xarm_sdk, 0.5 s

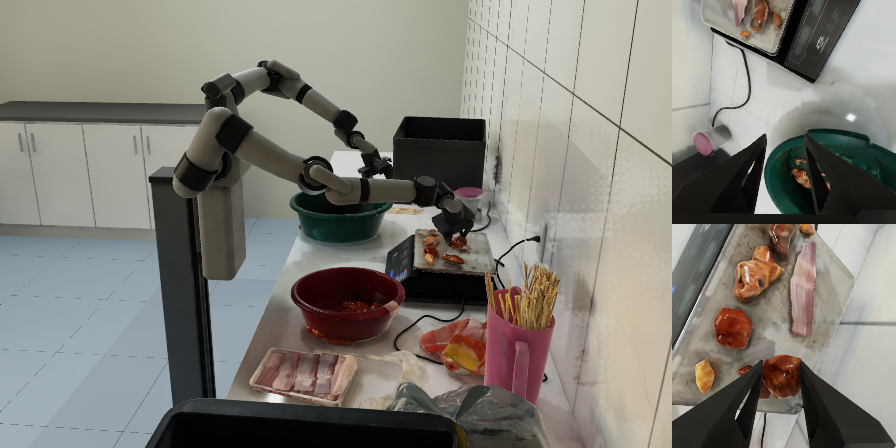R 641 36 159, 15 44 -89, 85 40 34, 42. L 428 331 209, 39 -1 -92, -85 -38 -36, 44. Camera 497 -1749 847, -10 93 -34, 99 11 0
right.set_servo_cartesian([640.8, 35.7, 159.0, 158.9, -18.2, 122.0])
right.set_gripper_position(397)
left.set_servo_cartesian([427.9, 330.5, 209.1, -158.6, -8.9, -69.3])
left.set_gripper_position(420)

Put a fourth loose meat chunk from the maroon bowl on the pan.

right.set_servo_cartesian([650.3, 45.5, 149.8, 157.9, -18.3, 120.4])
right.set_gripper_position(375)
left.set_servo_cartesian([428.0, 330.7, 209.2, -158.6, -8.9, -69.3])
left.set_gripper_position(430)
